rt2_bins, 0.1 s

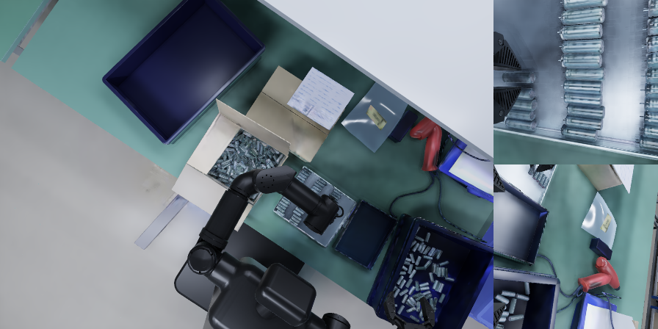R 260 -445 290, 74 32 -59, 39 -92 0, 108. L 390 -110 33, 20 -30 -93, 98 2 21, 18. Camera 274 252 1513, 4 3 -100, 55 -83 0

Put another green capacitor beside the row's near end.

0 128 128 128 128 128 128 0 127 130 132 128 128 130 213
